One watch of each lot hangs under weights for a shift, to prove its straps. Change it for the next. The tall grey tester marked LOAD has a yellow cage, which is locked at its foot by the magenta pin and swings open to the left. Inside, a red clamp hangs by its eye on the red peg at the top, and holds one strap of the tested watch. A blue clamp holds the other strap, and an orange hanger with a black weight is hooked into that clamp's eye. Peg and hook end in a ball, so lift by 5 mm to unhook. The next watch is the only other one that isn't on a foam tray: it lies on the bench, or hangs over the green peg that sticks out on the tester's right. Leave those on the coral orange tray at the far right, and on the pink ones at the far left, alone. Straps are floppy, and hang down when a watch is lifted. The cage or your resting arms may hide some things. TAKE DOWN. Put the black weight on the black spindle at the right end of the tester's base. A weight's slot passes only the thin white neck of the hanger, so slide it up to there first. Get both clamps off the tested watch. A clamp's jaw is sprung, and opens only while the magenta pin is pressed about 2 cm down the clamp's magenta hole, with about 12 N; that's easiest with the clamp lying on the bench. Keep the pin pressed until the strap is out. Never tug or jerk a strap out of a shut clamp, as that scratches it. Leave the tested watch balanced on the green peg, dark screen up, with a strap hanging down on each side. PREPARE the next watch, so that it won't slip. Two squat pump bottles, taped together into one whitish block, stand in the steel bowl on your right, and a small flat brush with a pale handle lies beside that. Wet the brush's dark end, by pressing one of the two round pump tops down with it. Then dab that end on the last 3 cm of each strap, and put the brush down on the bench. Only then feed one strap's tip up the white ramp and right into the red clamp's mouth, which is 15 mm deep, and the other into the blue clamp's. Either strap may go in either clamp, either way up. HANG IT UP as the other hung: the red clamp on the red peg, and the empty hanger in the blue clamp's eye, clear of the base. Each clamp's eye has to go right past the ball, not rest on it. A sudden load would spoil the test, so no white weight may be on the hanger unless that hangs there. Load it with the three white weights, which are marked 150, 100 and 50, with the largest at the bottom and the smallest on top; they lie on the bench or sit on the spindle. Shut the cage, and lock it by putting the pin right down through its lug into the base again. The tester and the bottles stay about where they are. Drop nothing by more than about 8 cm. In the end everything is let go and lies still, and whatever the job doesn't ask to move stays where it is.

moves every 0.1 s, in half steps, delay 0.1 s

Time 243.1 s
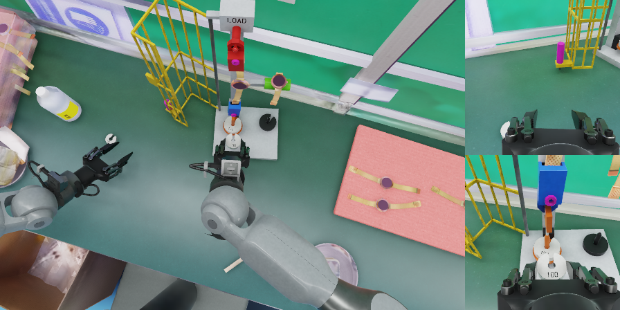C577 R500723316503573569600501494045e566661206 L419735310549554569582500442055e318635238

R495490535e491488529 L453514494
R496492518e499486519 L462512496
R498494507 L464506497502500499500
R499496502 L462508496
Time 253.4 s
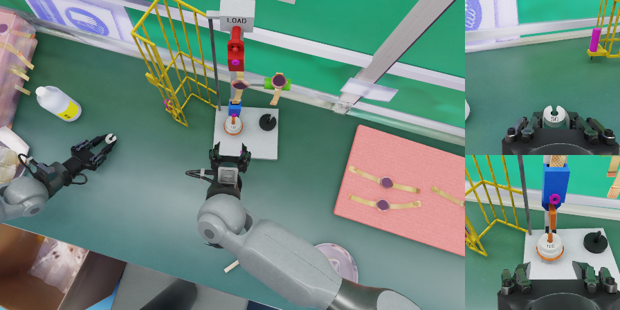C577 R499721312503571570600501494064e569655207 L406746320549550572583501444034e320638239

L502502499500500500467
R523500494502490499500 L514474496
R546498487504478501500 L526446495500502500490
R568502484504478499500 L532432497
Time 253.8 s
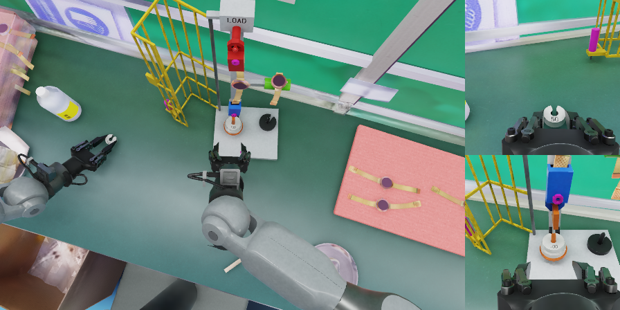C577 R499721311498570571600503501064e572653204 L407743319548551571583501444034e320638239

R575500486506480498500 L551452497501504498490
R569500485506480500500 L570476489501506498490
R572502484504480499500 L579484487501508498490
R556502491503490497500 L554488492
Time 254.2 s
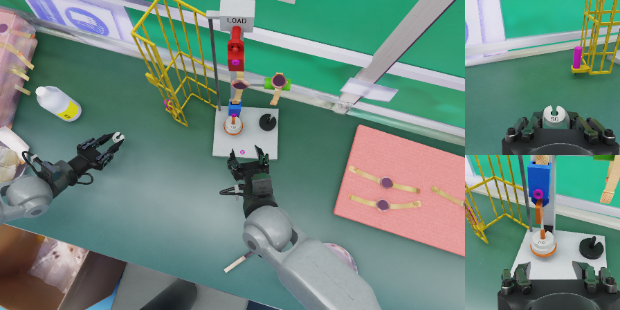C577 R508720308485567573599504517064e580645190 L415736319550550571581501442034e319636239

R556500493504490499500 L550486495500504500490
R546500487505480503500 L562486493500504500490
R573502488506480498500 L580480489501506498490e518536512
R558502492503490497500 L552486492e511528501
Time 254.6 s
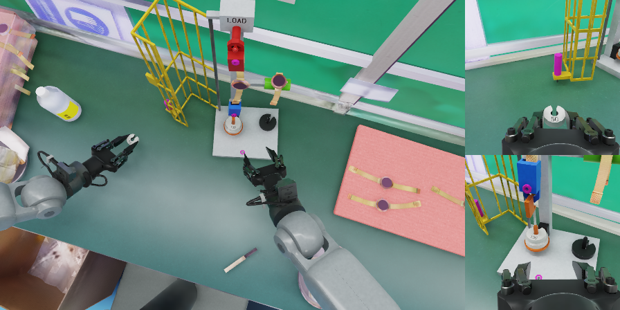C577 R517720306473564572595504532064e583637180 L429734316553550569579501438034e322640242

R554500492502490499500 L549490491500504500490
R547498489505480503500 L559492490500506500490
R572502491506480498500 L579482487501508498490
R554504494503488497500 L550486495
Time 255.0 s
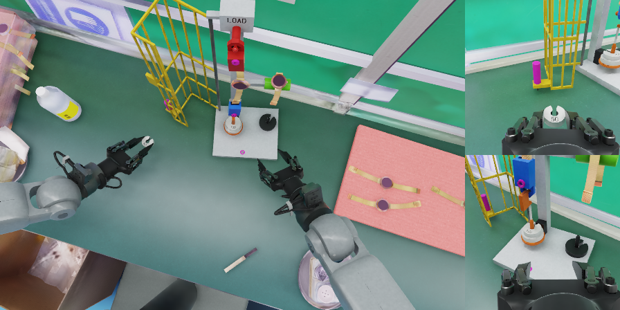C577 R526720303463561570589503545064e584633174 L440732314555550566576501436034e326646245

R550500495504488499500 L552486494500504500490
R547498489505480503500 L561488494500504500490
R570502491504482501500 L578480489501506498490e531542514
R551502497504490499500 L550488493e520530505
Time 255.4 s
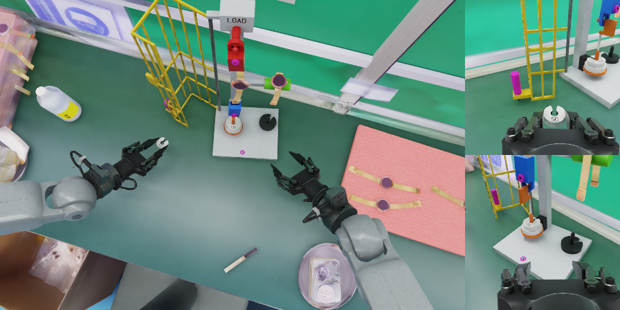C577 R535720301453558566582503557064e585631171 L452730313557550565574501433034e331651249

R525500501 L549490497499504498490
L560490500
L575482502500504500490
L549486503
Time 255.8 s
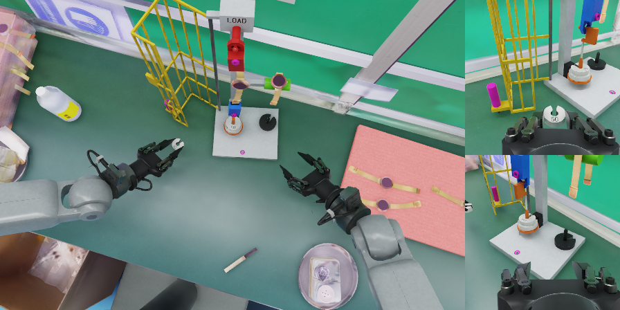C577 R539720300452558565581501559064e585631171 L462728311559550563573501431034e336656251

L545488513502504499490e527524509
L557490520502504499490e539530514
L573486517499506498490
L545490513
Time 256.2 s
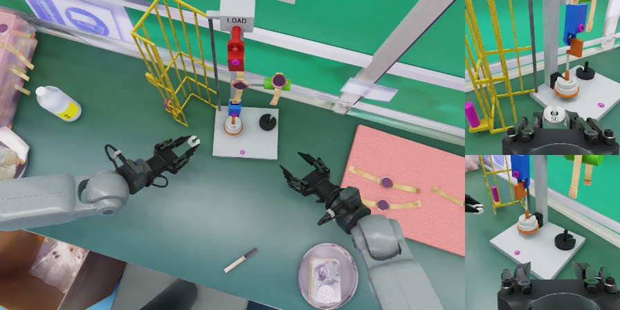C577 R539720301451558565581501559064e585631171 L476726313562550561570501428034e344662256

L541488522502502499490
L550492524500504500490
L556488522
L542488524e536518509
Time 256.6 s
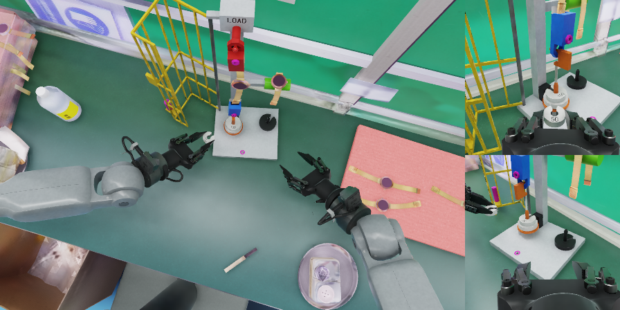C577 R539720301451558565581501559064e585631171 L486724316564550559567500426034e352665260

L522496513500502500490e519516501
L516498514
L515504517
L519498516
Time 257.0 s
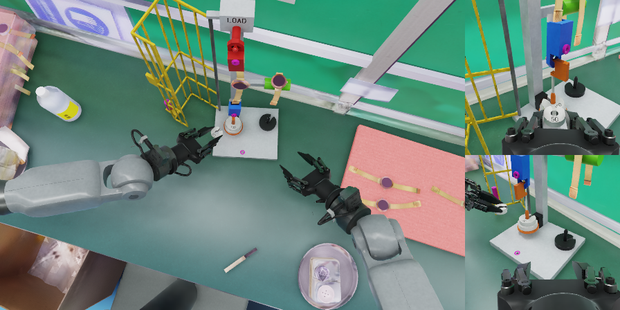C577 R539720301451558565581501559064e585631171 L491723319564550558567500425034e356667261

L514496515
L512498513
L511498509
L510498508
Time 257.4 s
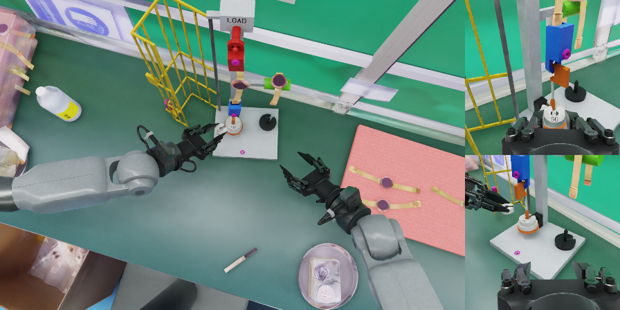C577 R539720301451558565581501559064e585631171 L494723321564550558567501425034e359668263

L508498508
L509498510
L508498508
L505496505
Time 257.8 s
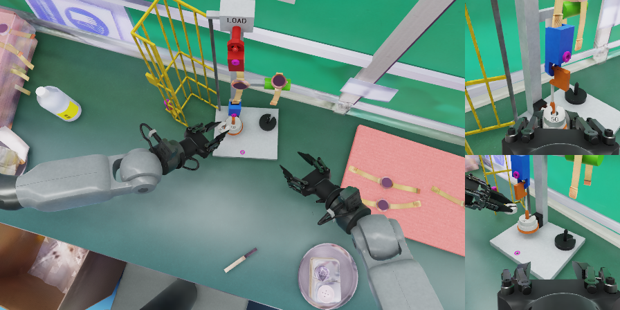C577 R539720301451558565581501559064e585631171 L495723323564550558567501425034e361668263

L502498501
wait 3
L504498505
L506498509
L507498511
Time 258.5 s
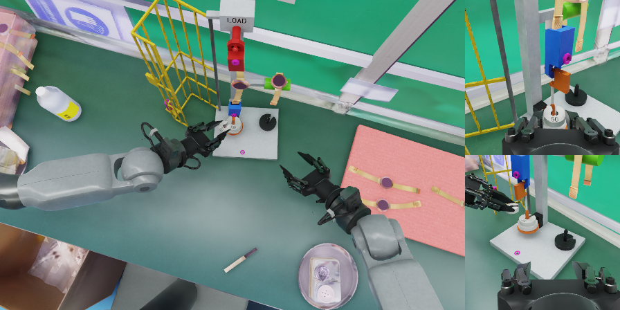C577 R539720301451558565581501559064e585631171 L496723324564550558567501425034e362668264

L506500507
L504500507
L506500509
L507500511
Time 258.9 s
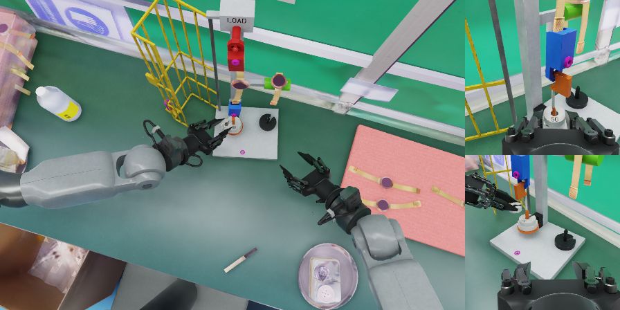C577 R539720301451558565581501559064e585631171 L497723325564550558567501425034e363668264

L506500507
L506500507
L506500507
L508498508
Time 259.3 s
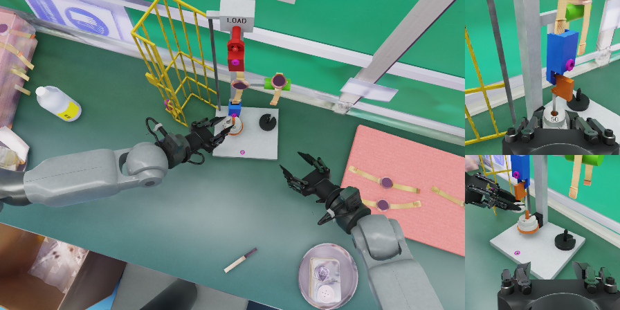C577 R539720301451558565581501559064e585631171 L499723327564550558567501425034e365668265

L506500507
L506500507
L506500507
L508500508
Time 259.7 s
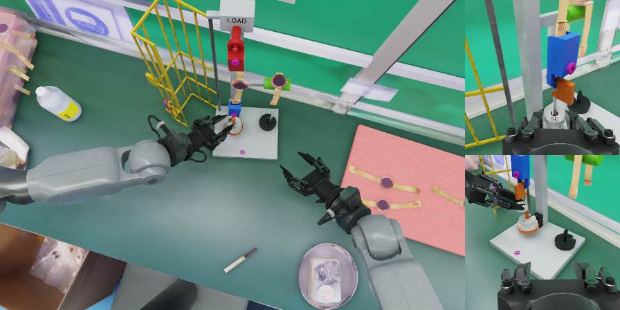C577 R539720301451558565581501559064e585631171 L500723328564550558567501425034e366668266

L508500506
L506500507
L506500507
L508498508
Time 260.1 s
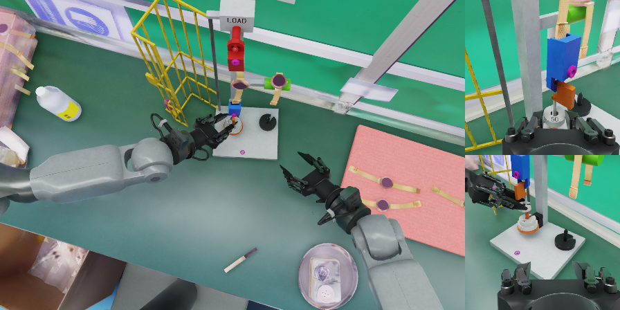C577 R539720301451558565581501559064e585631171 L501723329564550558567501425034e368668266

L506500507
L503504503
L500510500
L501510498
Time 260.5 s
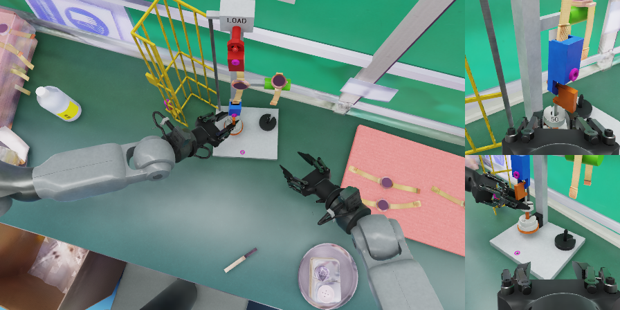C577 R539720301451558565581501559064e585631171 L502723330564550558567500426034e369669267

L501512496
L499514496
L499516496
L499516496
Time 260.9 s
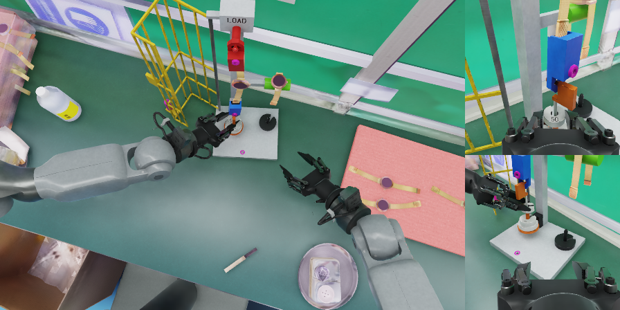C577 R539720301451558565581501559064e585631171 L503724330565550558567500426034e369669267

L498516494
L496516495e501514489
L496518495e501514489
L499516496
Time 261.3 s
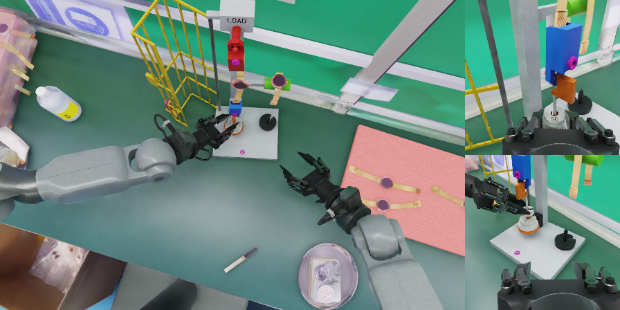C577 R539720301451558565581501559064e585631171 L502727330565550558567501425034e370670266

L499514496
L499514496
L499512496
L501506496
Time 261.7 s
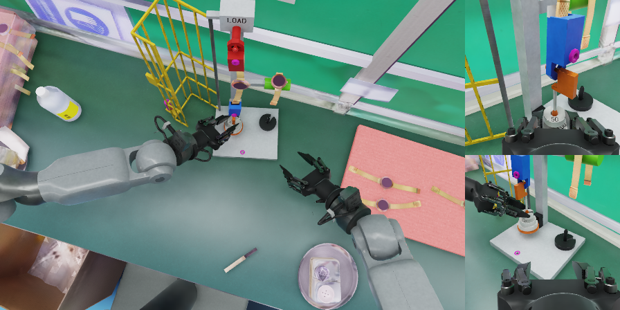C577 R539720301451558565581501559064e585631171 L502728330564550558567500426034e370671265

L501504496
L501504496
L499504498
L499502498
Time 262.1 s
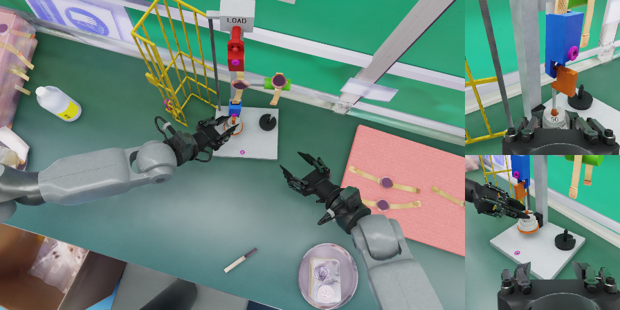C577 R539720301451558565581501559064e585631171 L502729329564550558567500426034e370672265

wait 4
L500500500502500499521
L500500500502500499521
L500502500500498500518
L500500500500498500506
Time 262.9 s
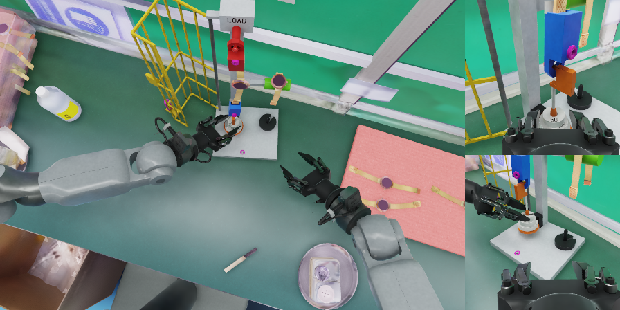C577 R539720301451558565581501559064e585631171 L502729329565549558567501425048e370672265

hold
hold
hold
L481484482
L461470465
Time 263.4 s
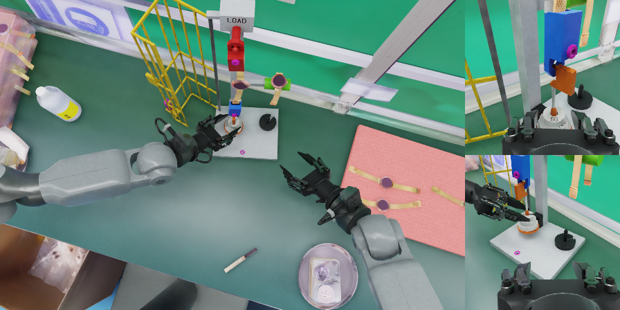C577 R539720301451558565581501559064e585631171 L502729329564549559567501426053e369672264

L469478471
L470482467
L457482458
L446482453501502502500
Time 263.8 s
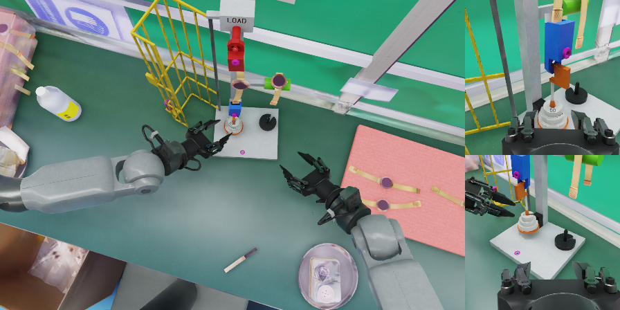C577 R539720301451558565581501559064e585631171 L494724322564549559567501426053e361670262

L470488467
L464490473499506502500e461492478
L447492471497508505500e445480472
L431490473497508505500
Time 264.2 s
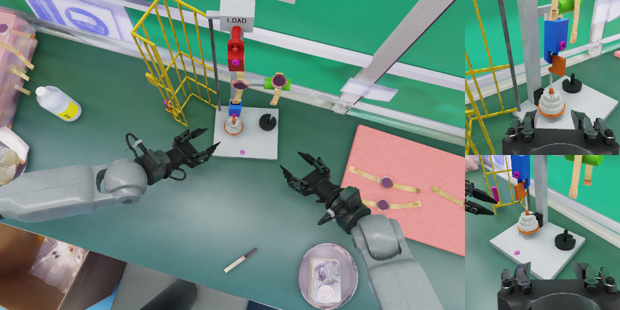C577 R539720301451558565581501559064e585631171 L485722315565551556565501424053e351667257

L459490478499508502500
L455494485498510507500
L440496485496514509500
L424494496496514509500
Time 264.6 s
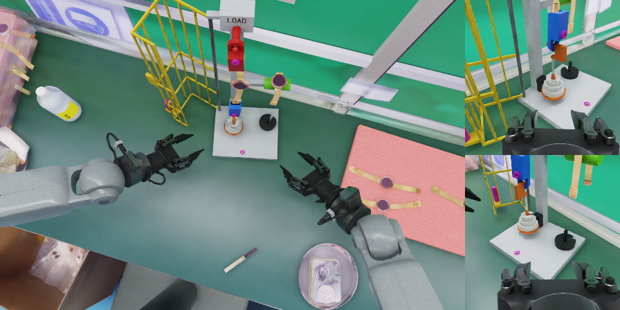C577 R539720301451558565581501559064e585631171 L477721310567554551560501420053e342661254

L451494495498510507500
L453498509498510507500
L444502513496514507500
L422506532499512511500
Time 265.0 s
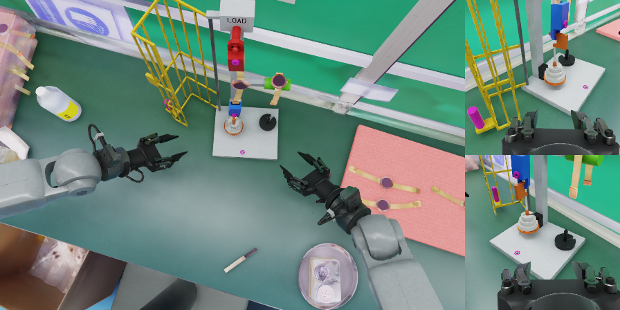C577 R539720301451558565581501559064e585631171 L463721309569560541551501414053e333651251

L447504525500508508500
L452508530498508509500
L447510535496514509500
L430510554499512511500
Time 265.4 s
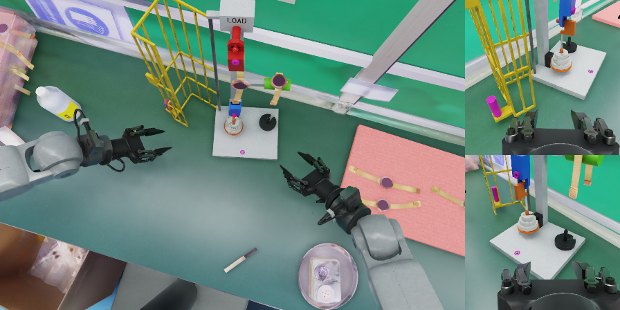C577 R539720301451558565581501559064e585631171 L452722313569565533542502409053e329645250

L449506541500506506500
L466508549498508507500
L473510559494516510500
L470506579497514511500
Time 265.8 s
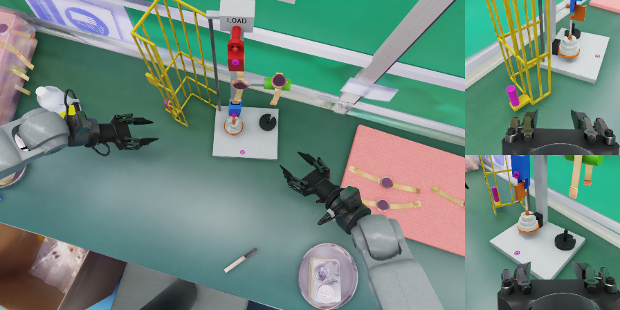C577 R539720301451558565581501559064e585631171 L444724321568569525533502406053e329642252

L475504559500506508500
L490504546500506506500
L500504539498508507500
L504500545499506504500
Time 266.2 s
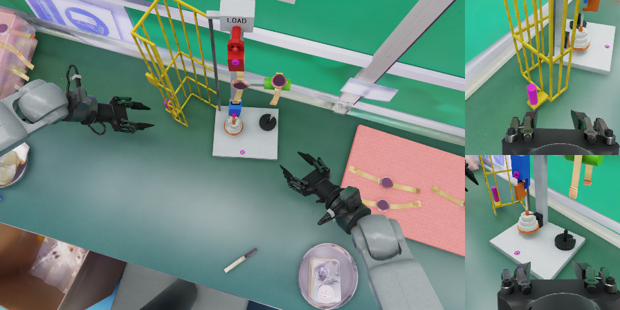C577 R539720301451558565581501559064e585631171 L441725331566573519526501403053e335643258

L500500537499504504500
L498502530
L501500525501502502500
L499502519499504502500
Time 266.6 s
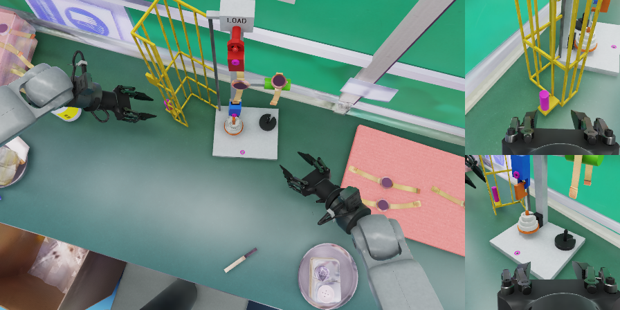C577 R539720301451558565581501559064e585631171 L442725337565575516523501403053e340643263

L498500517
L498500517501502502500
L498500515
L500500515501502502500
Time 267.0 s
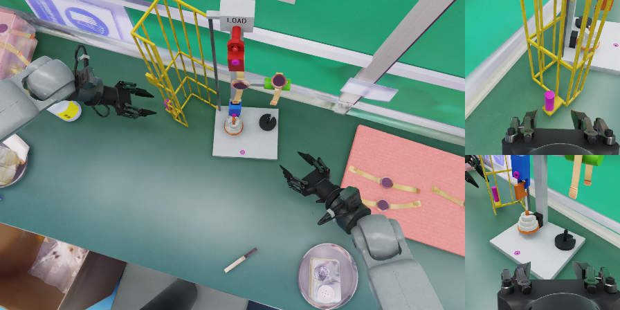C577 R539720301451558565581501559064e585631171 L442726340564576514521500402053e342643266

L499500513
L500500508
L499498504
hold
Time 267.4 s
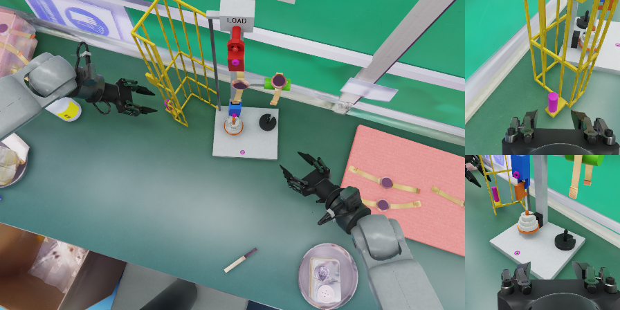C577 R539720301451558565581501559064e585631171 L442726341564576513520500402053e344643267

hold
hold
hold
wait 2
L518520504501500502481
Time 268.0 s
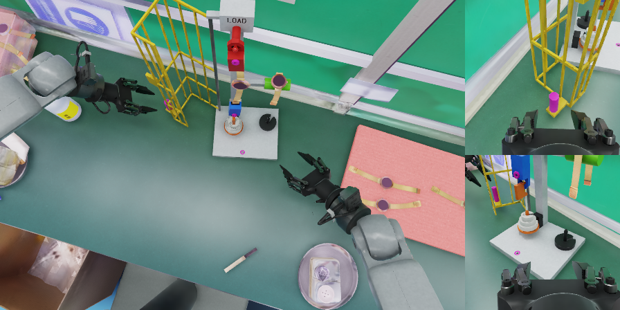C577 R539720301451558565581501559064e585631171 L442725341564576514520501402053e344643267

L531534506501500502481
L530532502498500501487
L518530504
L514526506
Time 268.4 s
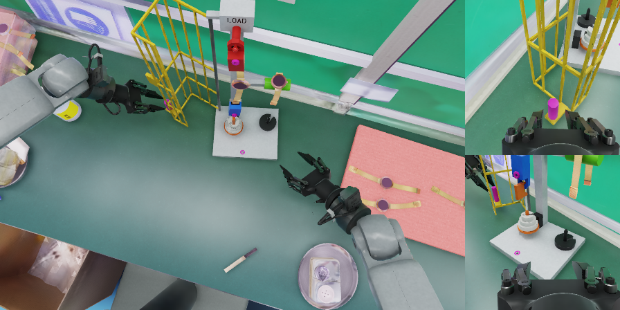C577 R539720301451558565581501559064e585631171 L447730343563576513520501402036e349646269

L517524502
L511518501
L507516502
L506516500
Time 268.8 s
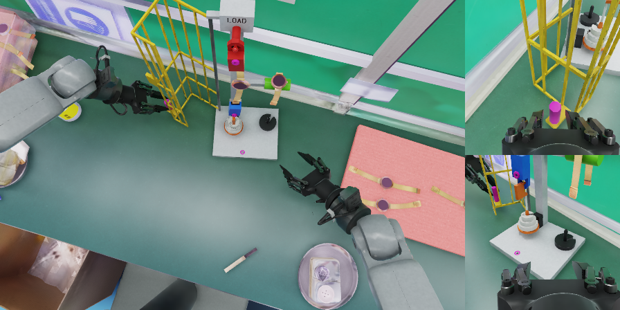C577 R539720301451558565581501559064e585631171 L450733343563576513520501402036e352647271

L506516498
L506514500
L506514500
L506514500
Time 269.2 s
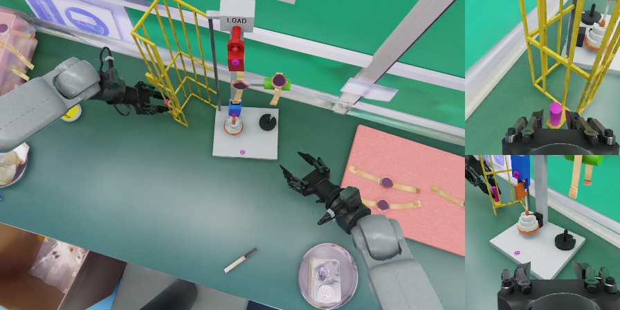C577 R539720301451558565581501559064e585631171 L452736344563576513520501402036e354648271

L504512499
L502508499
L499504498
L499504498
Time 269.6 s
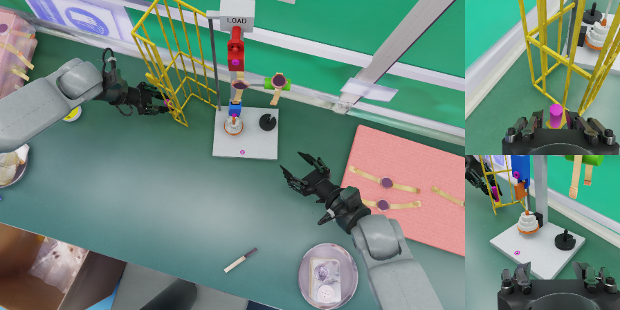C577 R539720301451558565581501559064e585631171 L453737344563576513520501402036e355649272

L499504498
L499504498
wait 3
L500500500500500500465
L500500500500500500465
